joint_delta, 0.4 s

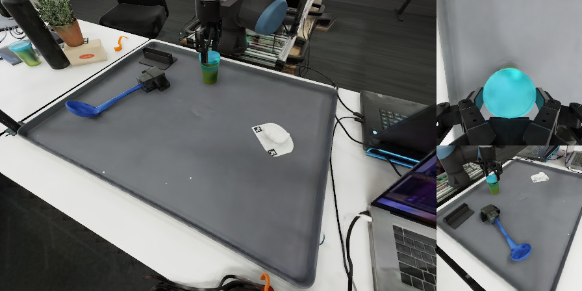R joints -200 -113 144 -121 -90 -110, 297 37 102, 0 0 -100, 100 0 0, 69. Camera 836 313 412, -54 -24 -81, -42 91 2

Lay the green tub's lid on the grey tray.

R522499495506500522460
